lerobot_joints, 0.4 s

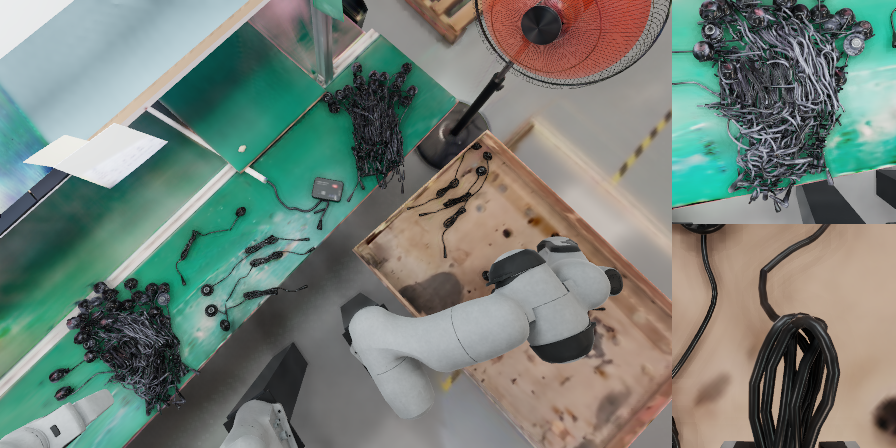R joints -95 53 -14 -101 24 150 -132, -218 -826 95, 0 0 -100, 78 -63 0, 23. L joints 11 -37 18 -155 10 120 65, 307 397 453, 4 -3 -100, 0 -100 3, 78. Camera 226 -239 1246, 13 -10 -99, -59 -81 0
{"right_j1.pos": -95.2, "right_j2.pos": 52.9, "right_j3.pos": -14.4, "right_j4.pos": -100.9, "right_j5.pos": 24.1, "right_j6.pos": 150.3, "right_j7.pos": -131.7, "right_grip.pos": 30, "left_j1.pos": 10.8, "left_j2.pos": -36.9, "left_j3.pos": 18.3, "left_j4.pos": -155.0, "left_j5.pos": 10.0, "left_j6.pos": 120.3, "left_j7.pos": 65.2, "left_grip.pos": 100}

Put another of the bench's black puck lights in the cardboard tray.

{"right_j1.pos": -97.6, "right_j2.pos": 62.8, "right_j3.pos": -14.3, "right_j4.pos": -86.8, "right_j5.pos": 23.7, "right_j6.pos": 146.9, "right_j7.pos": -131.0, "right_grip.pos": 17, "left_j1.pos": 10.8, "left_j2.pos": -36.9, "left_j3.pos": 18.3, "left_j4.pos": -155.0, "left_j5.pos": 10.0, "left_j6.pos": 120.3, "left_j7.pos": 65.2, "left_grip.pos": 100}
